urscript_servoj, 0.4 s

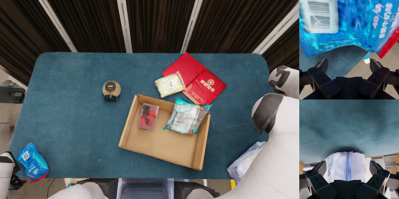R joints -19 53 -25 -87 2 81 -67, 321 -589 56, -77 34 -54, -41 -91 1, 85. L joints 34 11 31 -163 -33 172 99, 90 582 17, -2 2 -100, -73 -69 0, 85. Camera 161 -11 872, 36 1 -93, 6 -100 1
servoj([-0.3299, 0.9279, -0.4440, -1.5138, 0.0320, 1.4168, -1.1683]) # right
rq_move(1) # right
servoj([0.5950, 0.1957, 0.5367, -2.8488, -0.5707, 3.0008, 1.7197]) # left
rq_move(1) # left

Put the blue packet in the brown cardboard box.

servoj([0.2411, 0.1797, 0.7033, -2.9322, -0.5534, 3.0488, 1.2850]) # left
rq_move(0) # left
